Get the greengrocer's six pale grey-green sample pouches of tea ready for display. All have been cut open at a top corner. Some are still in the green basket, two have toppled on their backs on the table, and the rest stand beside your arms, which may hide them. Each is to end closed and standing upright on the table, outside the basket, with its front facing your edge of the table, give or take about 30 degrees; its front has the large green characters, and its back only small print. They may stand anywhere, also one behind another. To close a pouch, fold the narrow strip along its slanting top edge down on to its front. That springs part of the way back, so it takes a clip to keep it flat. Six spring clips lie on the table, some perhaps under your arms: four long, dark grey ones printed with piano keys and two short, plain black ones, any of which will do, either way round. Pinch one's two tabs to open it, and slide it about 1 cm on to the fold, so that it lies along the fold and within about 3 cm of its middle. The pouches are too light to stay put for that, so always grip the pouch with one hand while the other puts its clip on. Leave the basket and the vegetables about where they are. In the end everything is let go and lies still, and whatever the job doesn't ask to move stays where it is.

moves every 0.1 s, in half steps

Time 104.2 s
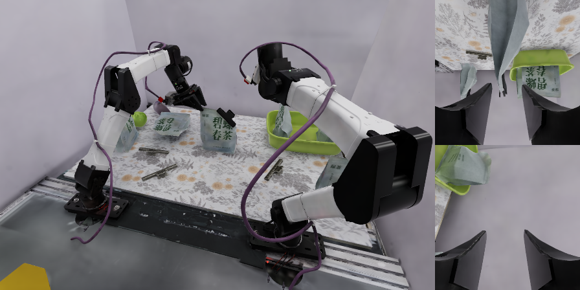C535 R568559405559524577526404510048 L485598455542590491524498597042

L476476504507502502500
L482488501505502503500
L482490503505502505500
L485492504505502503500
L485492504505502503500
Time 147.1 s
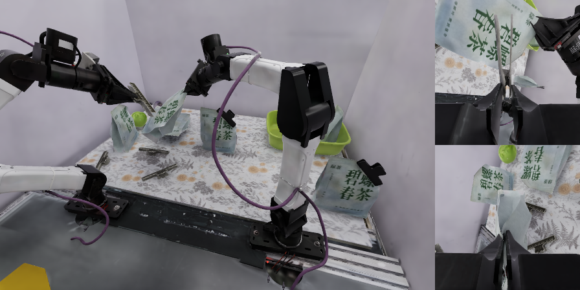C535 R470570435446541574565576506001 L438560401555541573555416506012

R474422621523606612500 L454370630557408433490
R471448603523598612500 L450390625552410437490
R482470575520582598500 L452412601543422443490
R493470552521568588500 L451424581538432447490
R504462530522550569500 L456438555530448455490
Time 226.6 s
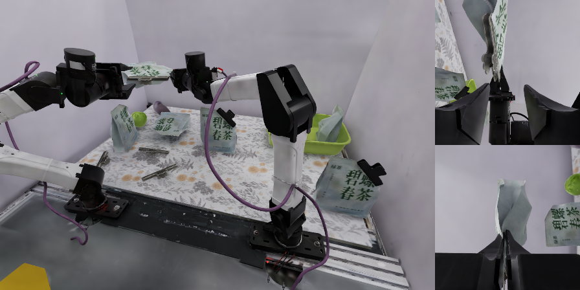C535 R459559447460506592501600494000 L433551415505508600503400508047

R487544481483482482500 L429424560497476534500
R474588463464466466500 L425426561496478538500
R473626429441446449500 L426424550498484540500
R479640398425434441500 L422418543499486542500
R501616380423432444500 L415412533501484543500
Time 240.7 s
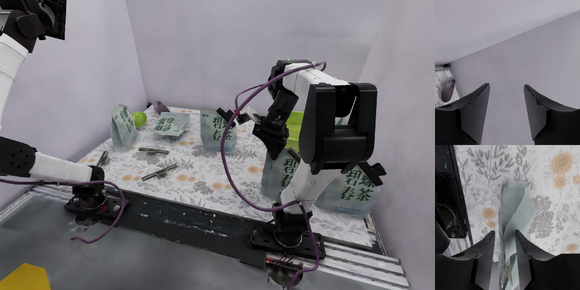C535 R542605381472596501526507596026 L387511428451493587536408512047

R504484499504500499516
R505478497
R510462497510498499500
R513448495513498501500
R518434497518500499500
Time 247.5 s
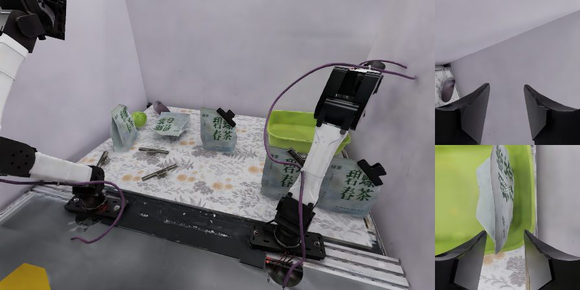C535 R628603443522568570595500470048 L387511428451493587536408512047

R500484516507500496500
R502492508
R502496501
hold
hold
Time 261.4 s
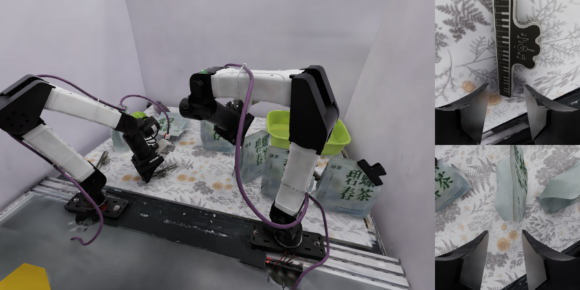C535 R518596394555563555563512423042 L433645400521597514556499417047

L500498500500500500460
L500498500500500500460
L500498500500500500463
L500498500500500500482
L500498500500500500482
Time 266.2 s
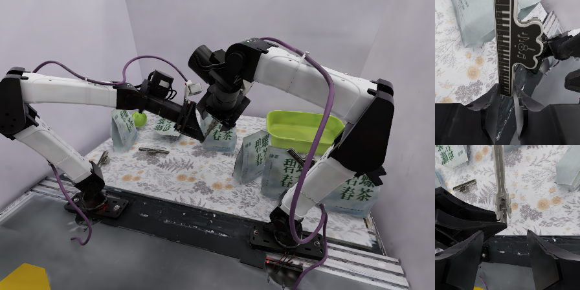C535 R498578388495571571581545461056 L490593391589545500528445421019

L498504501
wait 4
R501500502500502500500 L499498498501504498490
R502500506502506499500 L500496494501506496490
R505502511501508498500 L503494489501510496490
R506504515503510497500 L504490482502514493490
R507506519503512495500 L505488478502516491490
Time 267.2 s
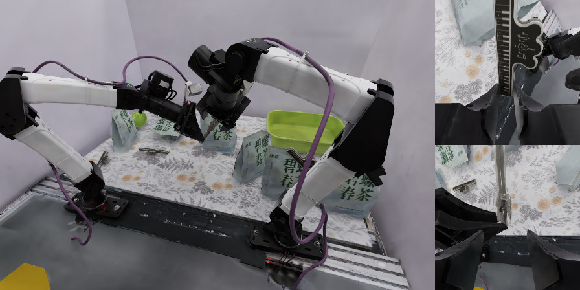C535 R498578388495571571581545461056 L490593390589546500528445421019

R508506523505514495500 L505486478504518491490
R509508525505516495492 L503486481504516491490
R509506525505516495492 L504486482506516490490
R509506520505514495494 L505488486506514492490
R509504518505512495500 L505488488506512492490
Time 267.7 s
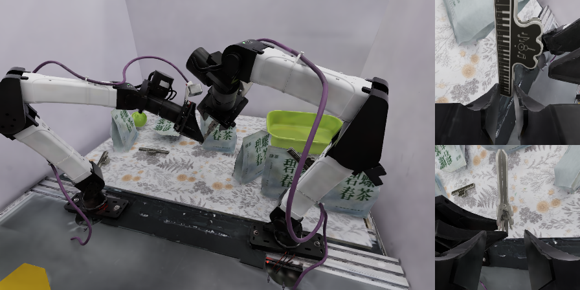C535 R499579389498570571580544459048 L490593389589544495524444421019

R508502516503510495500 L506488490504510493490
R508502514503510495500 L504488491504508493490
R508502514503510495500 L504490493504508493490
R507502511503508497500 L505490495505506495490
R506498507 L503494497503504495490
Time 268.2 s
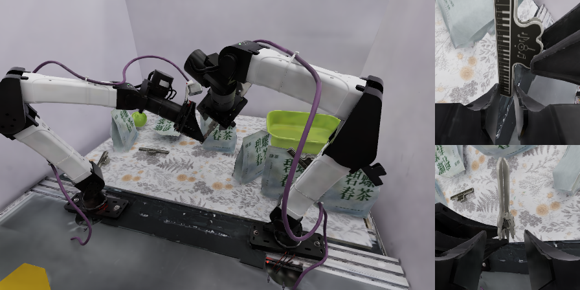C535 R499579391502569572579543457048 L491591388590542492519445419019

R507498502
R504498501
hold
L498504501
L496504501
L496504501
L498504501
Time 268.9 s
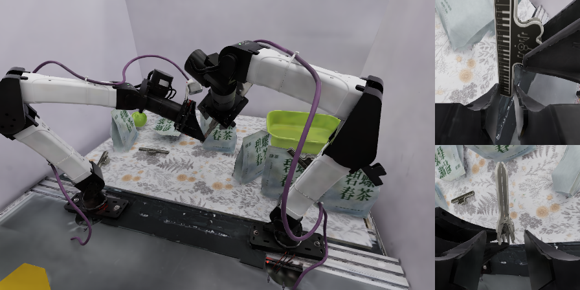C535 R499579391503569573579543456048 L491590387591541492517445418019

L498504501
L498506501
L498506501
L498506501
L498506501
L498506501
L498506501
L498504501
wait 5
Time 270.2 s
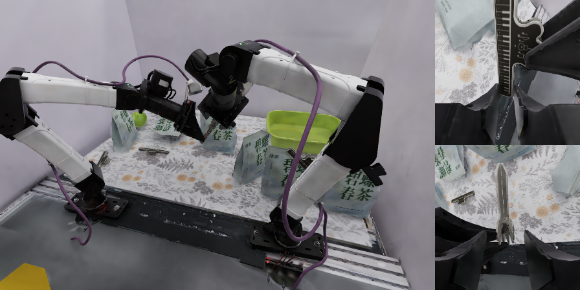C535 R500579391503569573579543456048 L491591387591541492517445418019

R498500499498498501460
R498502499498498501460
R498502499500500500463
R496500501501500502485 L500502500501500502480
R496500501501500502489 L499500498500500500483
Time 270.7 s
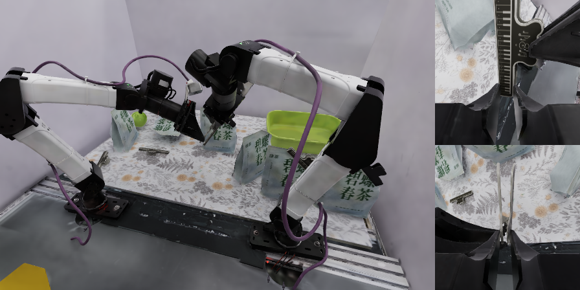C535 R500579391503569572579543456012 L491591387591541492518445418018

R496500501501500502489 L500500500500500500483
R496498501501500502489 L500500500500500500483
R496500501 L499502498500500500519
L498502499498500501519
L493502496499502502518
L488504493497504505500
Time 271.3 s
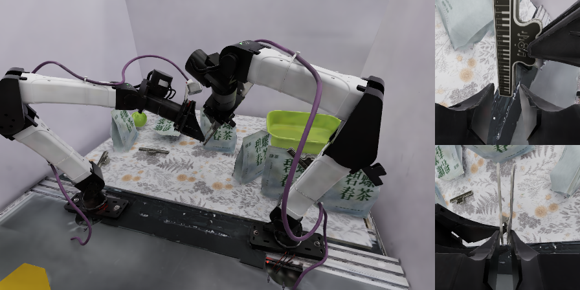C535 R500579391503569572579543456012 L491591387591541492518445418035

L467500492497504505500
L450492492495506505500
L441482497497506503500
L440480501499504502500
L455486503499502502500
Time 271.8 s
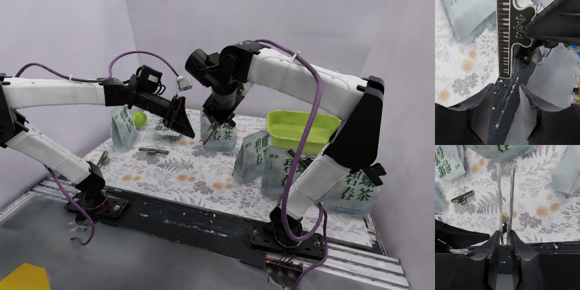C535 R500579391502569572579543456012 L484588388591541493519445419035

L468486504496500501500
R505484480499504498490 L483494515484484502512
R511468462500506500490 L490500525474468503512
R529408470515514527490 L489514546459440502509
R550362487532520552490 L487532568450416505500
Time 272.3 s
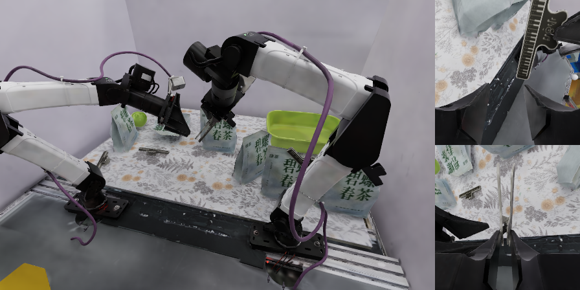C535 R498572388497568574574551457012 L479587390590543502532436430047

R585330517549530568490 L507542589473410509500
R608308534562534577490 L530538606500412515500
R610304558569538567490 L570524593540438527500
R597312570572536553490 L596516574565462537500
R584330577568534530490 L623488544585482540500
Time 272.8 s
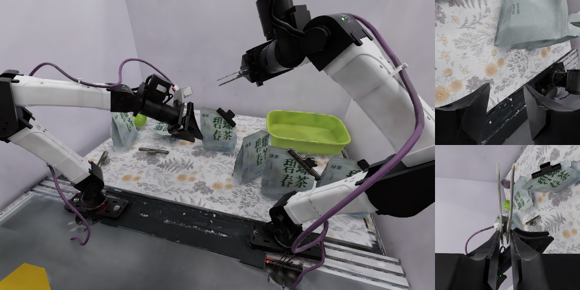C535 R522539393496532595533590471012 L488598399575557533564449443047

R579338581564532516490 L637472524597494541500
R577360565555528506490 L627462496591500532500
R572372547549524499490 L613466481581502526500
R553400529538516496490 L580476481560500517500
R538422519530512494490 L560478484546500511500
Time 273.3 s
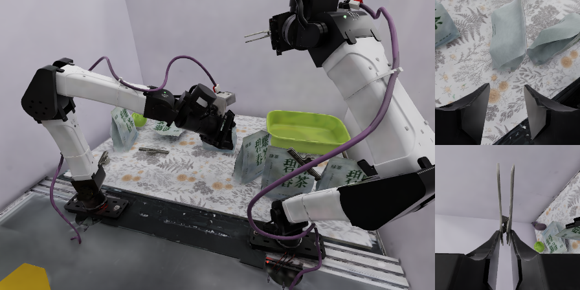C535 R539519402519506598523597490012 L510598390569553550563491423047

R520448513519506495490 L542476493530498504500
R511466510513504495490 L534474495520498499500
R503476510507500496490 L524476504514498496500
R498480509505498497490 L518480506510498497500
R498484509505498497490 L515482509509496496500
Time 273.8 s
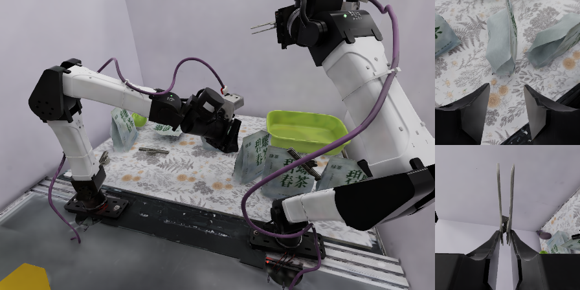C535 R542515403522501598524597494012 L513598388568550553563498422047

R496484507505498497490 L515482509507496496500
R496486507 L515484509507496496500
R496488507 L514484507507498496500
R496488507 L514486507505498497500
R498492507 L509488504
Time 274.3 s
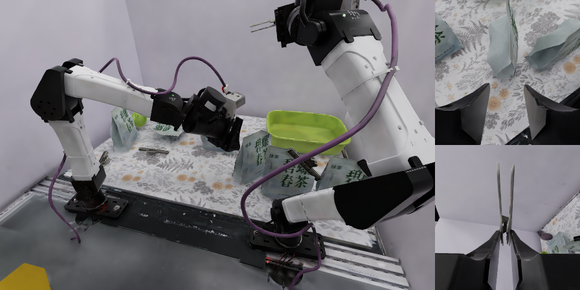C535 R541514404521499598525597495012 L515596389568548555564499423047

R499494502 L505492503
R500496500 L502496499
R499496496
R501496496
R501498496
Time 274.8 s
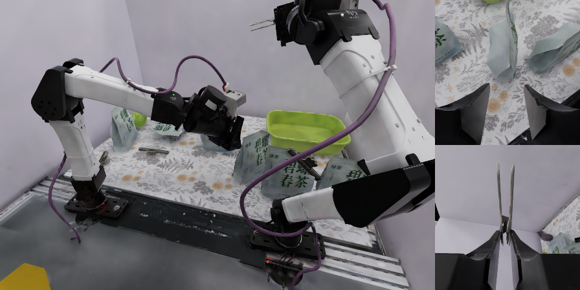C535 R541513404521498598526597496012 L515595389568547556564499423047

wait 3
R498504501
R499504502
R499504502
hold
hold
L516502506
L532504510499502498500
L550514524
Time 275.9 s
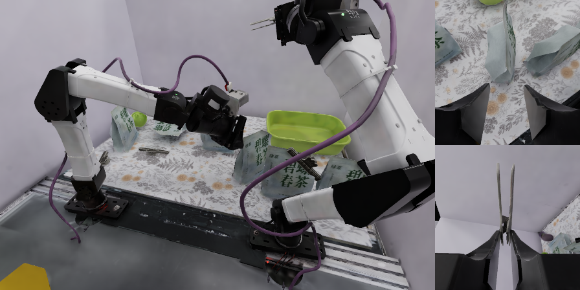C535 R541513404521498598526597496012 L518595389568547556564499423047

L558526532
L552528540
L542524543499500498500
L527514532
L521504524
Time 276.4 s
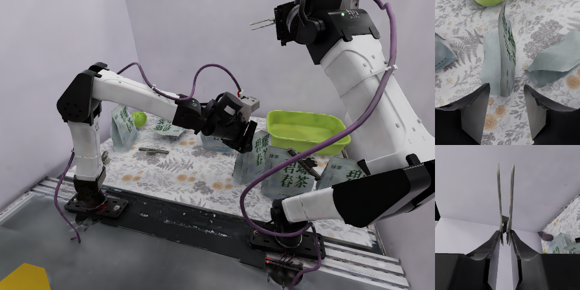C535 R541513404521498598526597496012 L526602394567548556564500423047

L513498517499500496500
L510496516
L506496515
L504498514
L501500512
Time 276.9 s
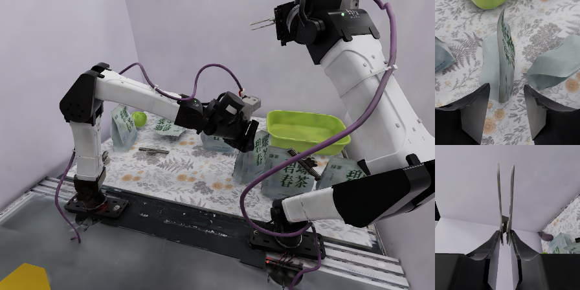C535 R541513404521498598526597496012 L527602395567548556564500423047

L501500512
L501500510
L501500510
L502500506
hold
hold
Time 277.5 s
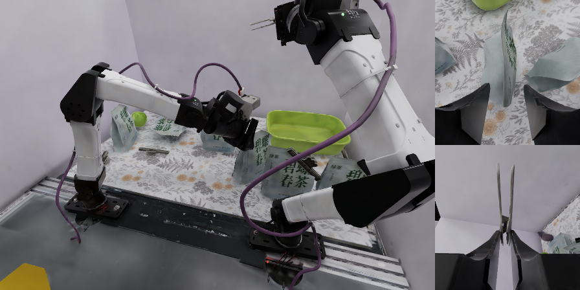C535 R541513404521498598526597496012 L527601397568548556564499423047

hold
hold
hold
L500502500501500502460
L500502500501500502460
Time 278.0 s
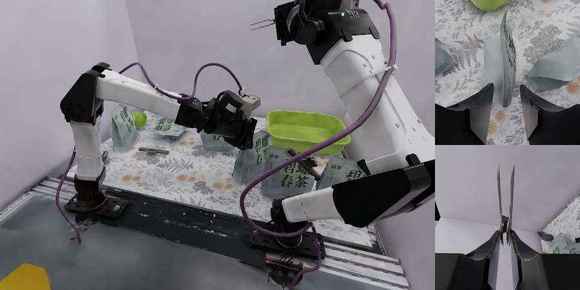C535 R541513404521498598526597496012 L527602397568548556564499423022

L500502500500500500464
L499500498500500500493
L498498499
L498498501
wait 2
R506516490495502472490 L499480496501504502500
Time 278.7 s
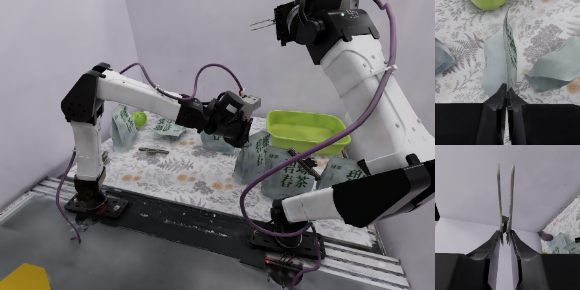C535 R541514404521498598526596496012 L527602396568548556564499423001

R509532481490504447490 L498462494503508505500
R515562461483504411490 L496408499511520493500
R522574442481502387490 L495360503518532481500
R531576430484502376490 L478326512525538469500
R540574434487502373490 L465294517532540456500
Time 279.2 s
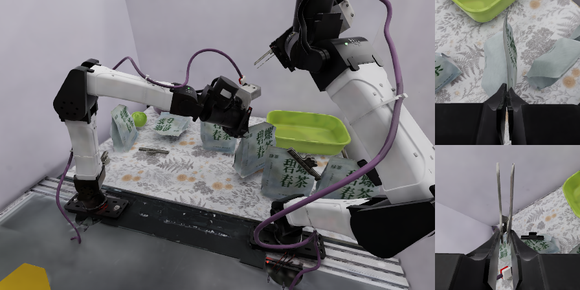C535 R542530396518502598571569486012 L526589397576543549553502416001

R530578449489498387490 L452290515541540450500
R521580461491496403490 L446306506546540453500
R513582478488494400490 L441326497555540457500
R514580484489494393490 L438334493562540459500
R523564492489498371490 L429338488578542459500
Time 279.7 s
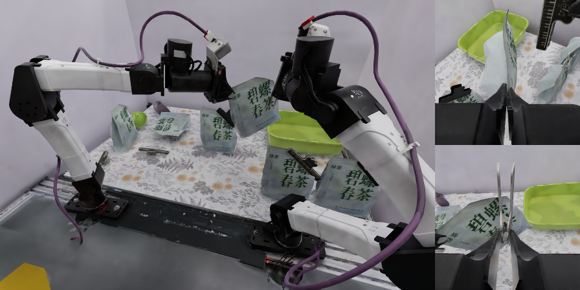C535 R544551389509503600599512491012 L514558401591512539537515408001

R528552497489502354490 L422332485595544459500
R516544504489500354490 L424354485613544464500
R503540510491498362490 L431376483626542469500
R486536510491494372490 L456430491634540481500
R474532511493492380490 L479478497637538493500
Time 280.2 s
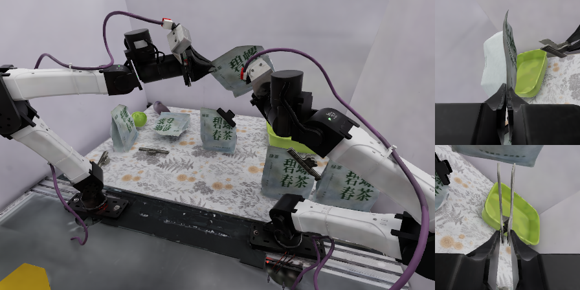C535 R540565390502508600575434504012 L500541404597483516523563426001

R459530509494490382490 L497530513633536502500
R449530509494488382490 L507568525628536508500
R441530503498486383490 L506586530608532509500
R437530496501484386490 L499588529591530507500
R444524490505484401490 L490562517568524501500
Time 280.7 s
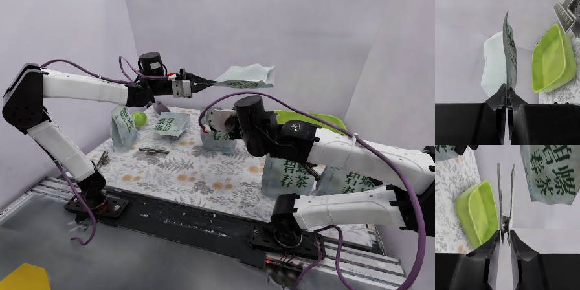C535 R527576391493515599511402516012 L501559416600493493504595470000

R451518488507486417490 L488538509553520496500
R468508490508492442490 L488516501536512495500
R479504489508496459490 L491508498524508496500
R490498492508500475490 L493504496515506496500
R497498495507502486490 L495502495509504496500
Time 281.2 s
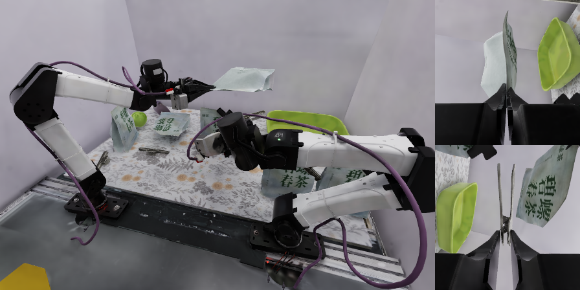C535 R519580389488517598477404514012 L499563418599495487503599485000

R503494497505504495490 L497504495507504496500
R506490498506506498490 L497504495505502497500
R504490499504506499490 L497504495
R506490498504506499490 L497504495
R506490498504506501490 L497504495
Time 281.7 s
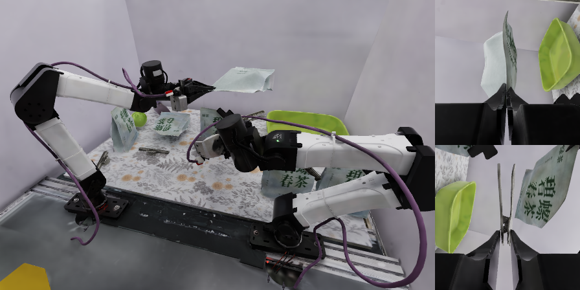C535 R519580389489517598473405513012 L499564418599494486504599486000

R506490498504504501490 L497500497
R504490499 L498496499
R502494499 L498496501
R500496500
hold
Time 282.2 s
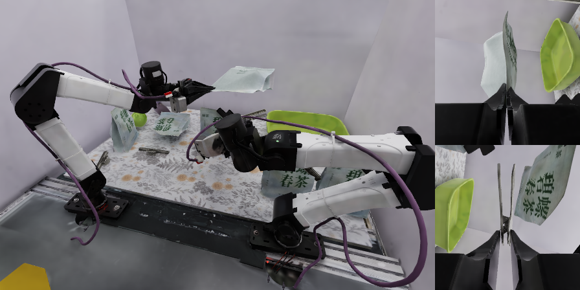C535 R520579389491515598474404512012 L499564418599494485505599488000

hold
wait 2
R498486501499502504490
R498472501499504511490
R492436500499506521490
R489408499499508529490
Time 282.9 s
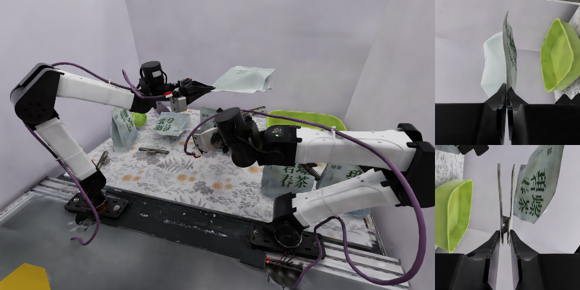C535 R518573389491514599480403512012 L499564418599494485505599488000

R484390500500506531490
R483388498500504531490
R484412508499500521490
R486432516499496511490
R491468529499496502490
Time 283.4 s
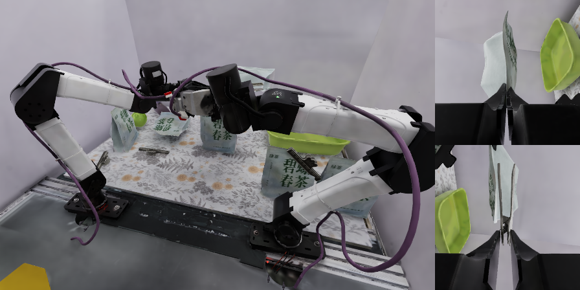C535 R514554390490511599496401510012 L499564418599494485505599488000

R491488537498496501490
R496502538
R492510533501496504490
R492520523501496502490
R491530515
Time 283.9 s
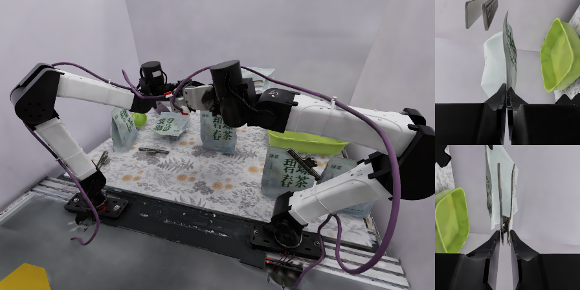C535 R515555395492511599496401510012 L499564418599494485505599488000

R492532510
R496532507
R498532507
R498532507499496504490
R496530509499496504490
